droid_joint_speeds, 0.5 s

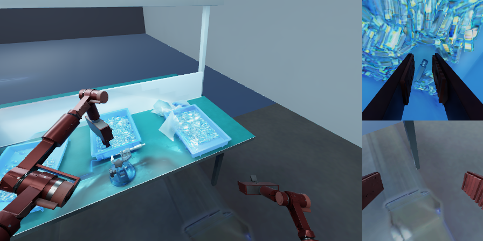R joints 117 -78 -88 -77 17 51 -7, 631 -379 -182, 66 3 -75, 1 -100 -2, 92. L joints 6 88 -64 -32 -27 101 29, 735 405 29, 1 -1 -100, -65 -76 1, 20. Base. Camera 138 -1 644, 79 0 -61, 0 -100 0

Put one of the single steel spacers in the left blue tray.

[0.00, 0.00, 0.00, 0.00, 0.00, 0.00, 0.00, 0.00, 0.02, -0.01, 0.00, -0.03, 0.00, 0.01, -0.02, 0.81, 0.000, 0.000, 0.000]
